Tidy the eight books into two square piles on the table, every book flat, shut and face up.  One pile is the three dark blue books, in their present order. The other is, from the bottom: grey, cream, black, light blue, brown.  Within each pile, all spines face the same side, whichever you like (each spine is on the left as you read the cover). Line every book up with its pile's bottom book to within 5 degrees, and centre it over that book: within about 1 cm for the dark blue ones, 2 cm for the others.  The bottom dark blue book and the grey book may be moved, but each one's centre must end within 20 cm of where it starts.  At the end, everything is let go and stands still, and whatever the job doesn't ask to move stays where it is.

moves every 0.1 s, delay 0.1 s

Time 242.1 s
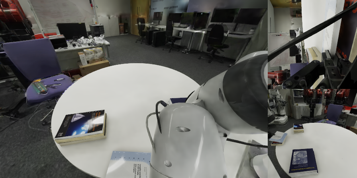C536 R492622275489522597500597478011e543535290

R503434533497498501490
R490442540498496501490
R477453544499494501490
R459473547500492501490
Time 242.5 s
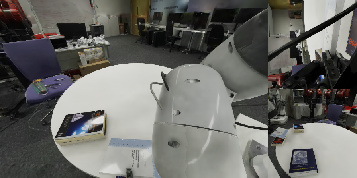C536 R490606283490525596498597475011e546524299

R445487547501490501490
R436496546503489501490
R432500546504489501490
R430500544504490501490
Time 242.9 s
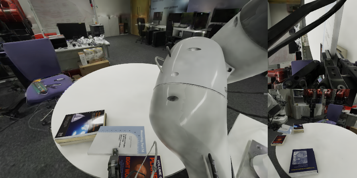C536 R476602297484526595500597474011e549518306

R428498543504490501490
R427497542503491502490
R427498543503491502490
R427501543503492501490
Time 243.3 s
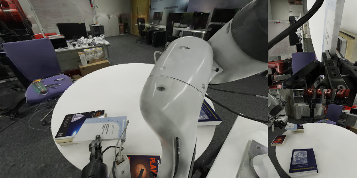C536 R459603309477524594502597476011e550519307

R428505543504492501490
R429510541504492501490
R431514539504493501490
R449524528503495500490
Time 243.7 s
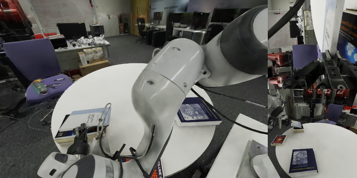C536 R437602324469522592503597478011e549524308

R465534517503497500490
R480530507503498500490
R488523502503498501490
R491513501503498501490
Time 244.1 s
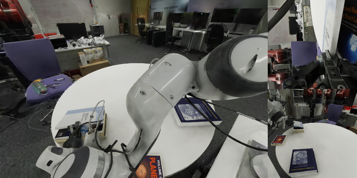C536 R428608329467521592504598479011e547532306

R492506503502498501490
R493503504502498501490
R494503505502498501490
R496505504
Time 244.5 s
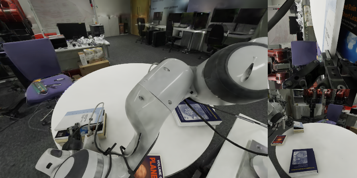C536 R427609329466521592503598479011e546535304

R498506503
R500505501
hold
hold
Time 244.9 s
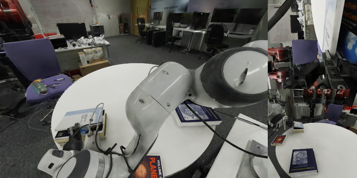C536 R426611330465519592503598481011e546537304

R500498500
R500498500
R500498500
R500498500
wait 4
R499502500500501500490
R498507502500502499490
R498510501
R499514501
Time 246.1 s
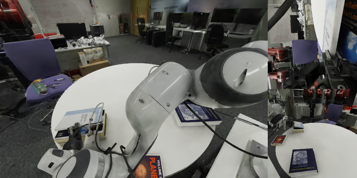C536 R425611331465519592503598481011e546537304

R500513499
R500511498
R500508498501502500514
R499505499501502500505
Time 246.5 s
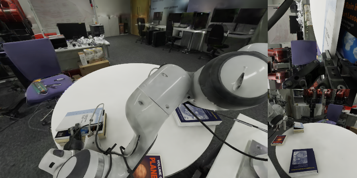C536 R425613331466520592503598480011e546538304

R500504498501502500511
R501505497
R503507491501501499507
R505508486
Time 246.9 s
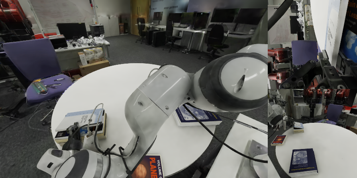C536 R425612330466519592503598480022e545539303

R507507477500501499500
R509505471499502499500
R511503469494503498506
R514502470488503497506
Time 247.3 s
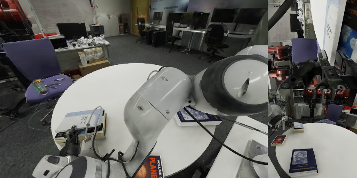C536 R424612325464519591503598481025e545539301

R516497475481504495517
R517491480476503494512
R516492489481502495509
R514496494487501496500
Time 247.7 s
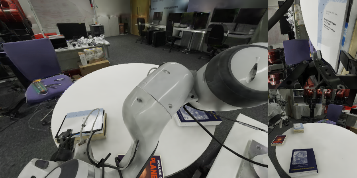C536 R424610317467531589504595468042e545536301

R514505496493500496500
R514513495495500497500
R513515494496500497500
R511513495496500497500
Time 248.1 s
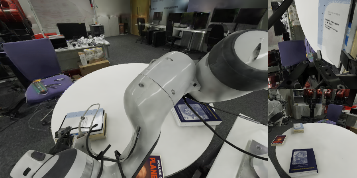C536 R425606317468539586505592461042e547532305

R509509497497500498500
R505503499
R502499501
R500498501
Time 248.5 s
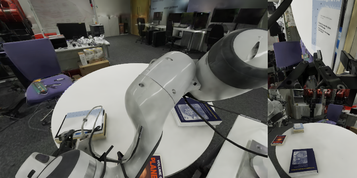C536 R428609316469542585508591458042e547531306

hold
hold
hold
hold
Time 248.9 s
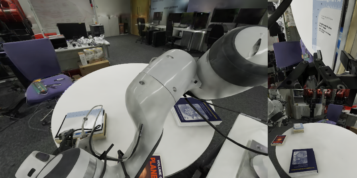C536 R428609316468542585508590458042e547530307

hold
hold
R508479495501501501540
R516458490502501501540
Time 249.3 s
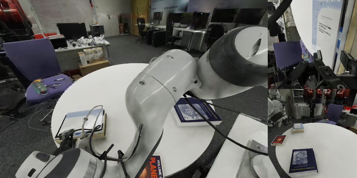C536 R428609316468542585507590458043e547529307

R541456476504503501540
R564461465505505500533
R581476456507505500523
R588488453508505500514
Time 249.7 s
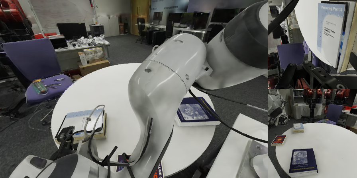C536 R437600309471540587505591459078e549522307

R589496453509505501505
R587499454508505502500
R583501453508504502500
R580502452508504502500
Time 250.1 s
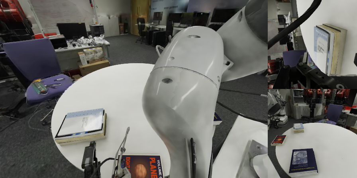C536 R464602294476535591504594465087e550516305

R575504453508504502500
R571508453507504502500
R565514454506505502500
R562520455506505501500e486539474
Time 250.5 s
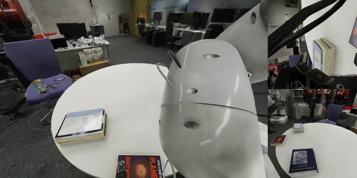C536 R485605283479528594502596472087e548516299

R544529466504504501500
R527538476503504500500
R510542488501504500500
R499543496501504500500
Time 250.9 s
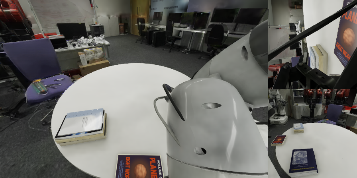C536 R502614272480523595501597477087e545525292

R491542497501504501500
R486543495
R486533491
R488521488
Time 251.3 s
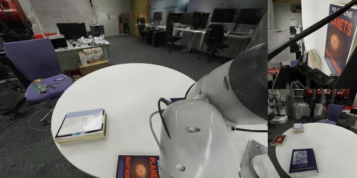C536 R503626275484521596500598478087e543533290

R490511487
R490505487
R490503488
R493504489
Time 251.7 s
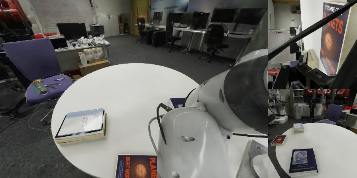C536 R501629274484521596499598479087e543536289

R496503492
R499502496
hold
R501498501
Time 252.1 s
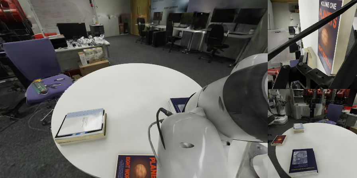C536 R500630272483522596498597477087e543538287

R501497502
R501496502
R501497502
R501498502
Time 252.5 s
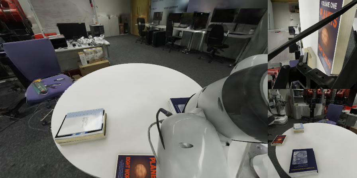C536 R499630272484522596499597477087e543539287

R501499502
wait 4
R499502509
R497504518
R496506526
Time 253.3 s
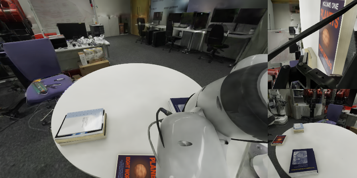C536 R499630273484522596499597478087e543539288

R495507531
R495508529
R494508524
R494505514
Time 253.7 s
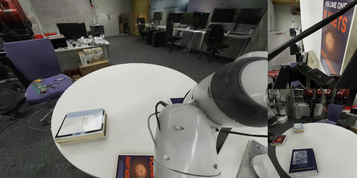C536 R499631281486521597499598479087e543539294

R495502507498497500500
R495498502499497500500
R494496501499497500500
R494495498499497500484
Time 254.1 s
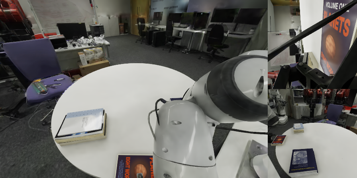C536 R499631283486521597499598478087e544539296

R494494495499497500484
R495495493499497500470
R495495493499498500481
R496495494499498500468
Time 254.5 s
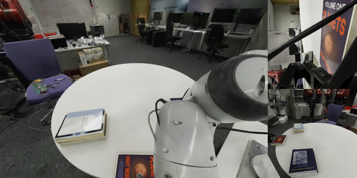C536 R499631282485522597499598478067e544539296

R496494496499498500475
R496495499500499500460
R496495501500499500460
R496490502500499500464
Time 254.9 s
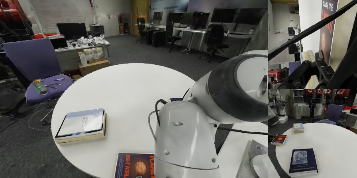C536 R499631281485522596500597477035e544539295

R496484502500499500475
R497465509499499500475
R497446516499499500475
R498431523
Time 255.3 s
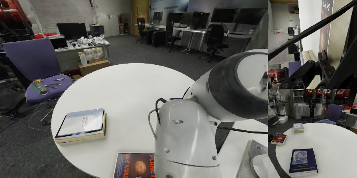C536 R499629281484523596499597476025e544536297

R501423528499500500490
R503421530
R504422530500498500490
R485439534501496499490
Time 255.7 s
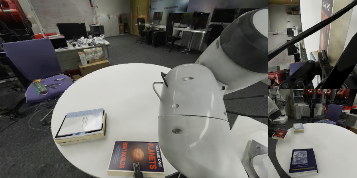C536 R497610288485527595498596473025e548524306

R467456537500495499490
R449475540499494499490
R436485541499493500490
R429490541499492500490
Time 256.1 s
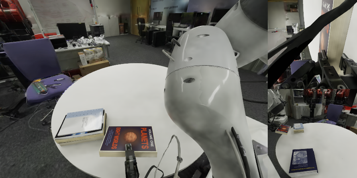C536 R488599298482529594500596471025e554514314

R425493541499493500490
R424492540499493500490
R423491539499493500490
R422490538499493501490
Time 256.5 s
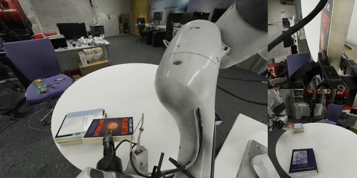C536 R471599309477532592502595468025e556513318

R422491538499493501490
R422493538499494501490
R421496538498494500490
R421499536498494500490
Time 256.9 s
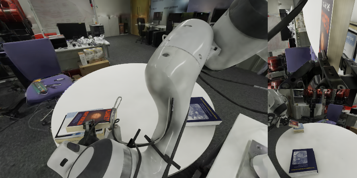C536 R448597323470534589505594466025e556516319

R421501535498494500490
R439512523499496501490
R456522513
R472519503
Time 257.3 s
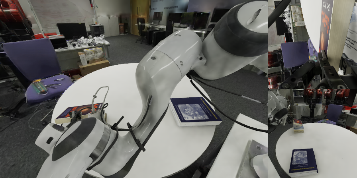C536 R432598333466536587507593464025e554522319

R480511497
R483499497
R484491498502498502490
R485488500502498502490
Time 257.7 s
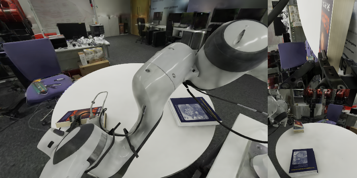C536 R428606334467537587508593463025e551529316

R486488500502498502490
R489490500502498502490
R493492499
R497494500
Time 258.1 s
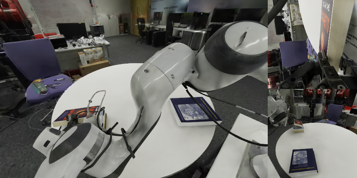C536 R425604334466536587507593464025e550529315

R499496500
R501497501
R502499501
R502500500
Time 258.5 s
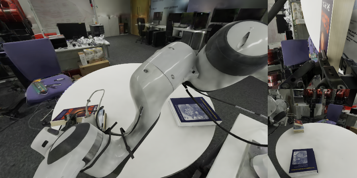C536 R424603334465535587506594465025e550529314

R503501499
R503502499
R503502499
R503501499
R502501499
R502500500
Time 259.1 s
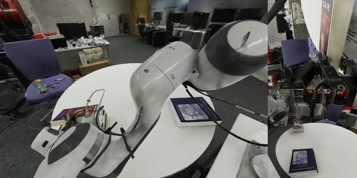C536 R424603334465535587507594465025e550529314

R502500501
R502500501
R502500501
hold
hold
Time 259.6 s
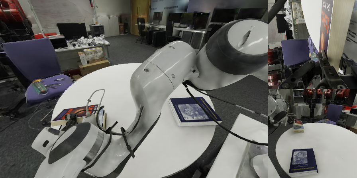C536 R425603334465535587507594465025e550528314

hold
hold
hold
hold
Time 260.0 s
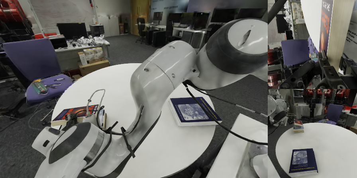C536 R425603334465535587506593465025e550528314

hold
R502509501
R505517503500502499490
R505520504
R503520503
R501516501
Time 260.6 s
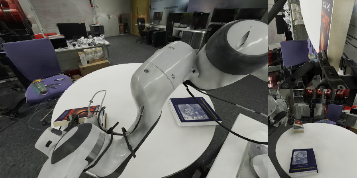C536 R426605335465535587507593465025e550529314

R499512500
R498506500497501500514
R497502501494500499500
R497502503490500498506
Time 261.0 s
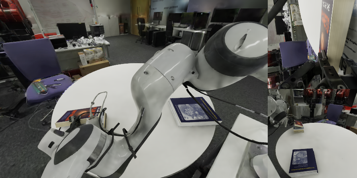C536 R427607335466536587507593464028e551529315

R496502504485500497500
R496504504482500496504
R497506505481499495508
R497509504481499494514
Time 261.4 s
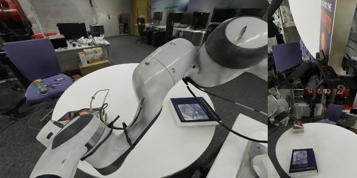C536 R426606336467545583506589454033e552528317

R497512503481498494505
R498515501484499495510
R498517500485499495507
R498517497490499496500
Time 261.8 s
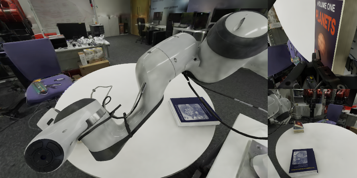C536 R426607337468561573510578438048e555527323

R498517493493499497500
R499516486495499497500
R500514479496499497500
R502511473497499498500
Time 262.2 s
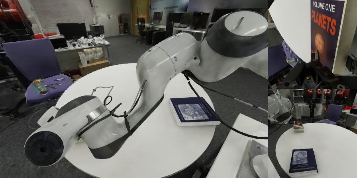C536 R427608335469565569511575435050e555527324

R504508470497500498500
R506497471498501498512
R507486473499502498512
R507464479499503498525
